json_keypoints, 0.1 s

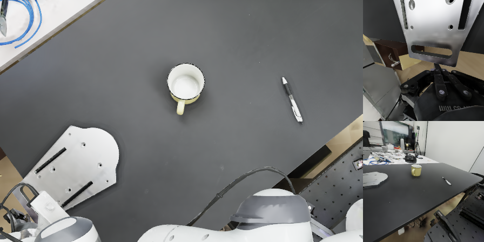R 561 666 22, 46 16 -87, -89 3 -46, 0. Camera 397 291 989, 11 -10 -99, -63 -78 0
{"arm": {"points": [505.4, 646.1, 127.0, 569.6, 665.3, 26.9, 551.5, 665.8, 17.5]}}

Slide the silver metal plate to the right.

{"arm": {"points": [515.9, 627.0, 129.6, 575.0, 642.1, 25.8, 556.7, 642.3, 17.3]}}
